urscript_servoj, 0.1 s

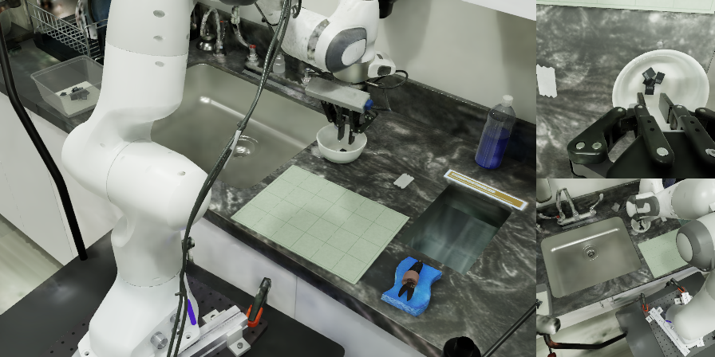R joints 0 18 -6 -122 4 142 -10, 577 -65 57, 3 0 -100, 0 100 0, 25. Camera -439 -544 830, 64 44 -63, 57 -82 1
servoj([-0.0005, 0.3113, -0.1110, -2.1371, 0.0616, 2.4823, -0.1675])
rq_move(182)

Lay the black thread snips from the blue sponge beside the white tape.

servoj([-0.0499, 0.0708, -0.1548, -2.3645, 0.0365, 2.5168, -0.2654])
rq_move(175)
